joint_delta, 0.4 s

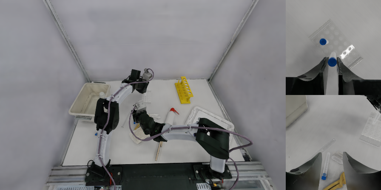R joints 63 113 66 34 38 8, 329 122 141, 90 41 -18, 42 -91 0, 33. L joints -21 129 111 -26 19 16, 535 58 119, 54 -54 -65, -71 -71 0, 11. Camera -76 73 802, 63 0 -77, -2 -100 -2

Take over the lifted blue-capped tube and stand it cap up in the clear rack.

R421397431485426476501 L494502493505492499489
